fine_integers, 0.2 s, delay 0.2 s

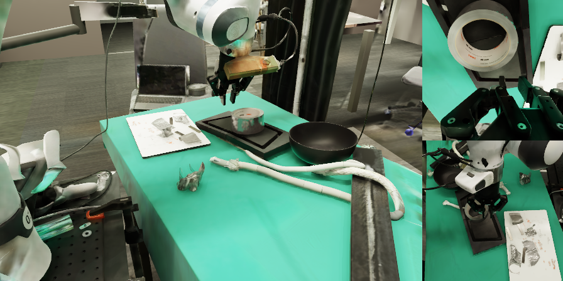R 527 388 101, 0 26 -96, -99 -13 -4, 22. Camera 260 -487 493, 21 84 -50, 97 -24 0
52743,38824,10124,-22022,19288,2568,2173

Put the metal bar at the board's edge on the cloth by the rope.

47199,40810,10463,-24407,19109,448,2098
